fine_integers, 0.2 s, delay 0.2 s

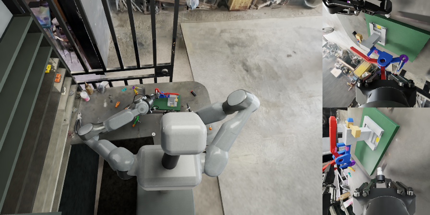R 444 -2 69, 50 58 -64, -61 -29 -74, 26. L 581 40 156, 73 -44 -53, 8 82 -57, 14. Camera -184 39 1283, 49 -1 -87, -2 -100 0
44380,-215,6871,-20085,10753,-2365,2570,58098,4017,15596,-2104,22115,-7310,1372

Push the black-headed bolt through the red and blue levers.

52543,1987,12110,-19983,5669,-7859,0,58102,4027,15597,-2105,22112,-7310,0
